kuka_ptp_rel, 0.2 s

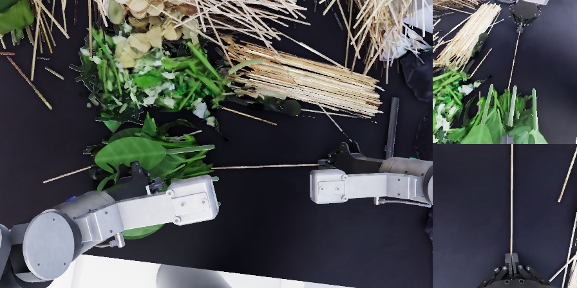R joints 7 25 -42 -68 -42 5 53, 290 -144 12, 2 24 -97, 98 21 7, 1. L joints 30 14 2 -90 33 2 -51, 212 149 70, 25 -52 -82, -90 -43 0, 0. Camera 264 237 715, 3 -25 -97, 19 -95 25

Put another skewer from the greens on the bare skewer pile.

R: PTP_REL {A1 0.04, A2 0.46, A3 0.23, A4 0.12, A5 0.25, A6 -0.55, A7 -0.01}
R: GRIP(0.0)
